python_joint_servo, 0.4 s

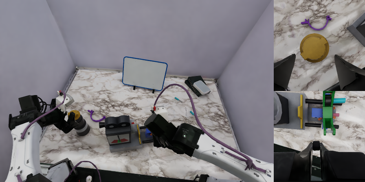R joints 60 73 63 -51 22 36, 175 -79 173, 54 20 -82, 32 -95 -2, 15. L joints 33 58 49 -52 45 51, 230 342 172, 67 -39 -64, -51 -86 0, 87. Camera -77 5 810, 63 4 -78, 9 -100 3
right.servo_j([1.048, 1.273, 1.099, -0.894, 0.382, 0.635])
right.gripper.move(0.015)
left.servo_j([0.570, 1.008, 0.855, -0.911, 0.779, 0.898])
left.gripper.move(0.087)

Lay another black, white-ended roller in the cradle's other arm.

right.servo_j([0.783, 1.652, 1.577, -1.282, 0.090, 0.424])
right.gripper.move(0.000)
